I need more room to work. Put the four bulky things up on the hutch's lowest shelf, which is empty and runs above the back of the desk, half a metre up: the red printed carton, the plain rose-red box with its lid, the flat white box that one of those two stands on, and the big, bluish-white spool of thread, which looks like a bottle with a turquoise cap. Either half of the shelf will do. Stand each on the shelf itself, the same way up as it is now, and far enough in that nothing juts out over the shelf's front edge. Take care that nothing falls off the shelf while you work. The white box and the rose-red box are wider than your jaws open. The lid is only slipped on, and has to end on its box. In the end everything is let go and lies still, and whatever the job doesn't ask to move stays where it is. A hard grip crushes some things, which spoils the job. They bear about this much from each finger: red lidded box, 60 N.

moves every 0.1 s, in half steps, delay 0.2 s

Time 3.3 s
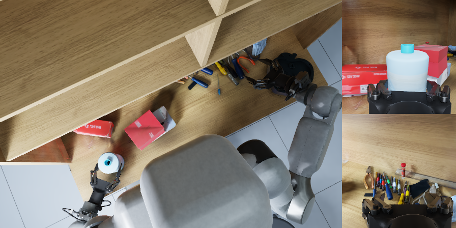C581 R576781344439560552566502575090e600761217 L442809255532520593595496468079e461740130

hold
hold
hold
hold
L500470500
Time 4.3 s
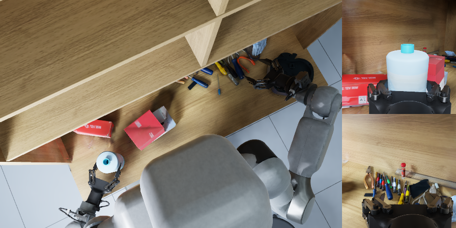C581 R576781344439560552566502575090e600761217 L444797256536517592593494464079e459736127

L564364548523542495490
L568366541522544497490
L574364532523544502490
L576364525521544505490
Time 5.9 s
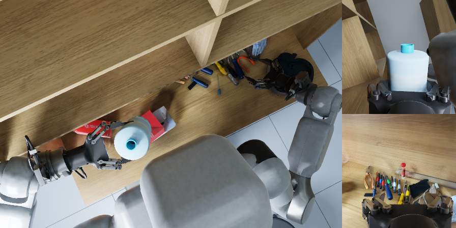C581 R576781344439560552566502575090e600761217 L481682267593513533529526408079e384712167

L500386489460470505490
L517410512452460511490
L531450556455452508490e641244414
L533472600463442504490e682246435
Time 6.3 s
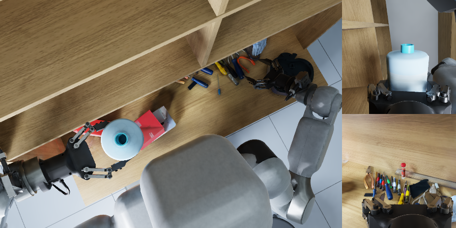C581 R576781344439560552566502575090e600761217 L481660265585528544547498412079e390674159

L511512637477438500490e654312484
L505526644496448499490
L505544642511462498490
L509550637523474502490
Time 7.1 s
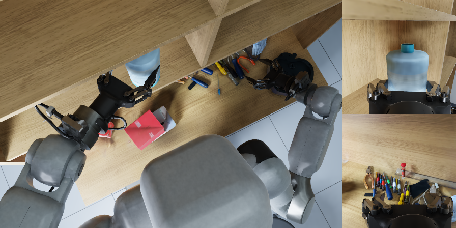C581 R576781344439560552566502575090e600761217 L487665313550524583586495449079e420620172

L508518530
L500506511e490502518
L499494502e487506502
L499496502
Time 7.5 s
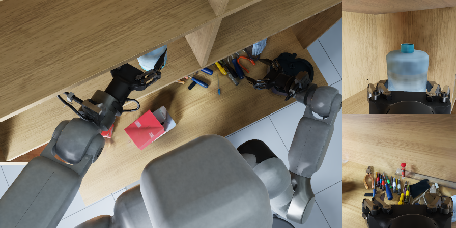C581 R576781344439560552566502575090e600761217 L490671323548520585587497452079e421614188

L499496502
L499496504
L499498502
L499498502
hold
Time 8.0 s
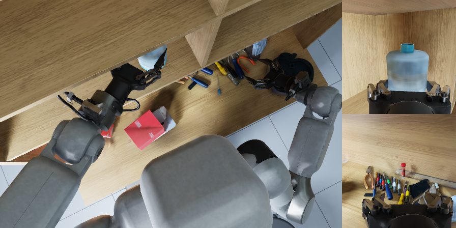C581 R576781344439560552566502575090e600761217 L490671323548520585588496452079e420615189

hold
L500516500
L498532499
L499538497
L499530497e481508517
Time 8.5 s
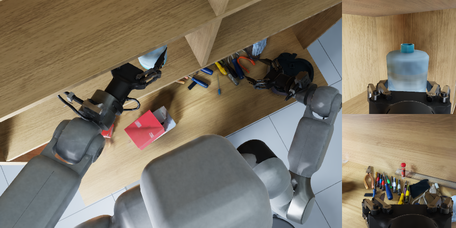C581 R576781344439560552566502575090e600761217 L490673323548519586587497452079e419615190

L499520497e480510514
L501520498
L501512498
L501508498
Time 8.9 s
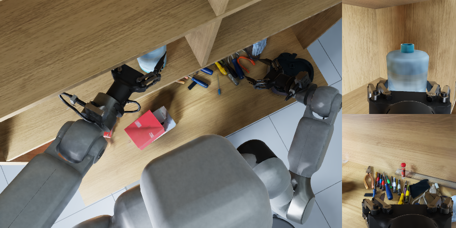C581 R576781344439560552566502575090e600761217 L490677323548519586588496452079e418616193

L498504499
hold
hold
L498502499498498499514
L500502500498498499511
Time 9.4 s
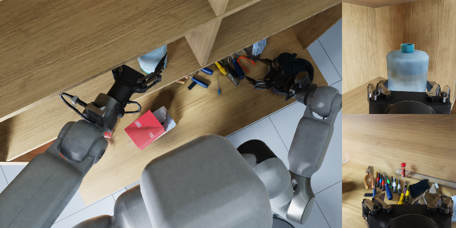C581 R576781344439560552566502575090e600761217 L490678323548519586587496452079e417616194

L501502498499500502509
hold
hold
hold
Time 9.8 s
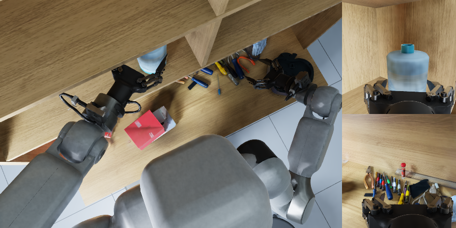C581 R576781344439560552566502575090e600761217 L490678323547520586588496452088e417616193

hold
L487496476
L474490455
L465484437
L461486429
L468488440e460564410
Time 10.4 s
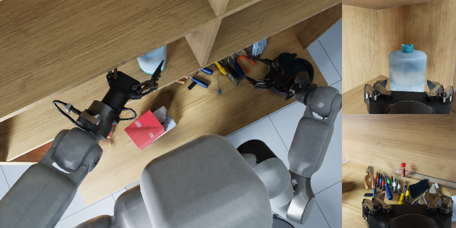C581 R576781344439560552566502575090e600761217 L486677317547520586588497452088e415619184

L475490455e465560431
L487494476
L496496492
hold
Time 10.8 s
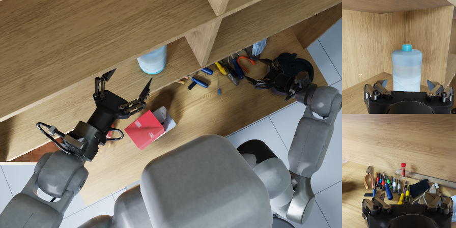C581 R576781344439560552566502575090e600761217 L480674306547520586588497452088e409630168

hold
hold
R498498482497490484477
R493496466494480468477
R487492447492466451483e608404489
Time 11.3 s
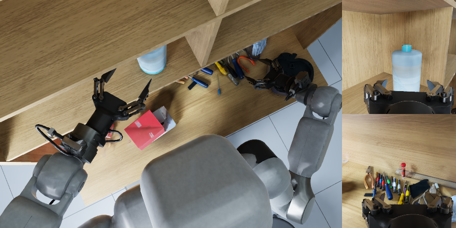C581 R576781343440562551565500576084e604757216 L480674306547520586588497452088e408631167

R482494436491456442495e628372496
R476504428490446439500
R471510431490440444500
R462518434487434451500e599372573
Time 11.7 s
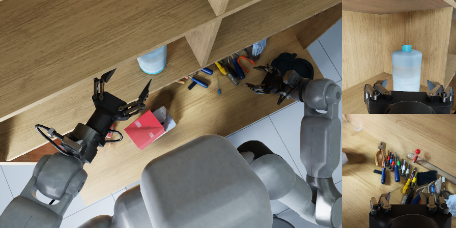C581 R573781331457584532539485591067e621740218 L480674306547520586588497452088e408631167

R456524438487430457500e592366600
R445538438482426468500
R436544441478424478500
R418552450474424491500e526410685
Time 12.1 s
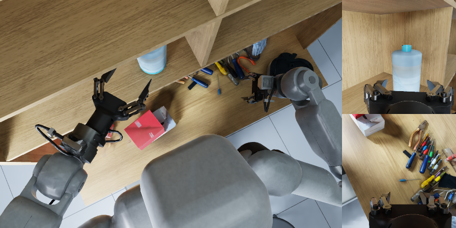C581 R564786318473596508489489599067e637718236 L480674306547520586588497452088e408631167

R404556454470426502500e502404713
R395558461466438513500
R384554468463450521500
R381544482467468529500
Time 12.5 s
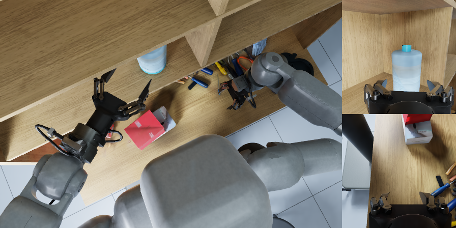C581 R544796307472593475443505582067e638701271 L480674306547520586588497452088e408631167

R379540487469480534500
R379540481468494542500
R379540477471502547500
R394540471475506542500
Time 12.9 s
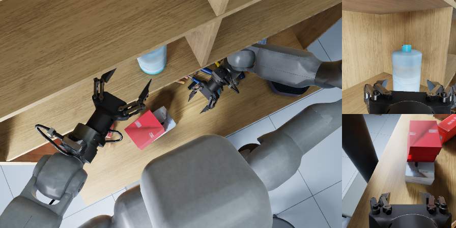C581 R516800304451573452431502572067e622690305 L480674306547520586588497452088e408631167

R401538469479508535500
R424532469485506524500
R445528470490504518500
R470516483495502509500e485534507
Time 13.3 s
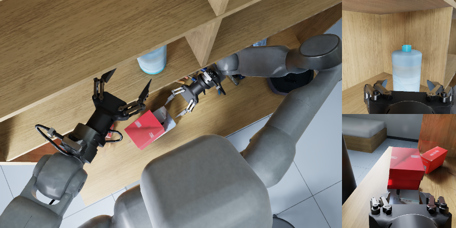C581 R497804300432551447436494576067e608695319 L480674306547520586588497452088e408631167

R491508490e501518498
hold
hold
hold
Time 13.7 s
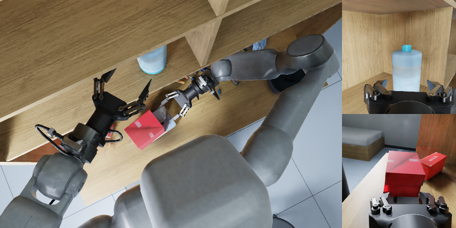C581 R492806298429545446437493577067e603701322 L480674306547520586588497452088e408631167

hold
R487514489
R472528477
R466526469
R470516470
R472506477e494524498
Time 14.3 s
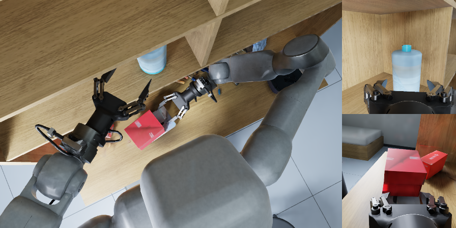C581 R489810296429546447437493578067e601703322 L480674306547520586588497452088e408631167

R474500478e499522496
R476496479
R479498480
R486498486
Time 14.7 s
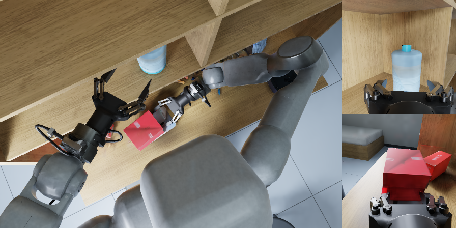C581 R483811291429546447437493578067e599707323 L480674306547520586588497452088e408631167

R492498493
R497498497
R497498497
hold
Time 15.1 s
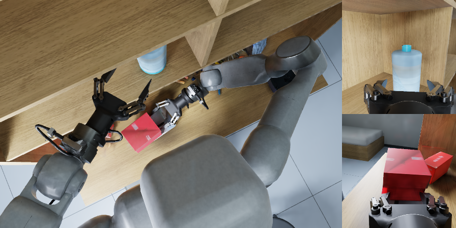C581 R482811289429546446437493577067e599707323 L480674306547520586588497452088e408631167

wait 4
R523496514
R544492530
R568498554511506504500
R582502563523512508500
R582508556520512505500e577488444
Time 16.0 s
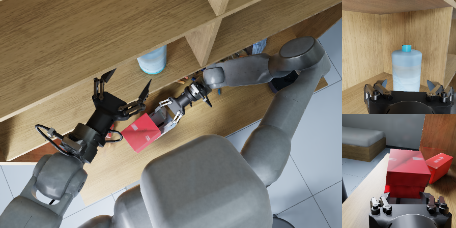C581 R486810292429545446436491577067e602706321 L480674306547520586588497452088e408631167

R576510550511510504500e560496451
R556512539506508502500
R545520529
R523510514
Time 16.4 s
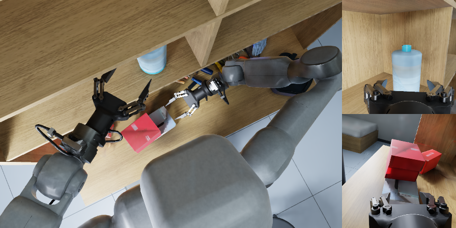C581 R502811303424548456442479579067e613704313 L480674306547520586588497452088e408631167

R511506506
R504502499
R504500499
hold
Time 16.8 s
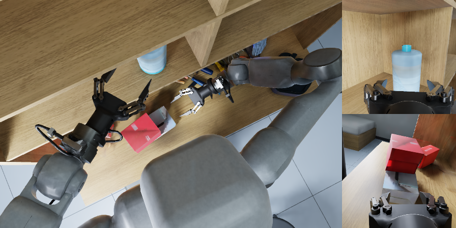C581 R504812305423548457442479579067e615704312 L480674306547520586588497452088e408631167

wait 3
L500514487503516510500
L500526475506534519500
L490542463510546527500
L486554450515554535500
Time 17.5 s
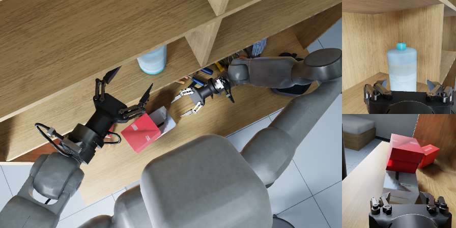C581 R505812305423548457443479579067e615704312 L481676304554521581583503444088e406633167

L483564439525556538500e444562504
L484570431531556538500e445568500
L489582422536552536500
L491594416541550535500
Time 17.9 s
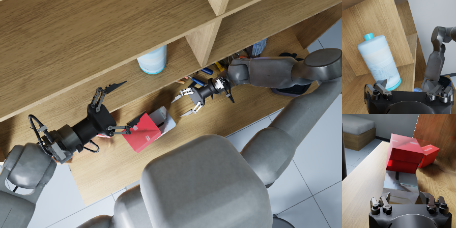C581 R505812305423548457443479579067e615704312 L480690289578531554543537418088e395645166

L497606418535544527500
L501616426533536522500
L503624442522522510500e471616475
L508626452513512498500e477596486
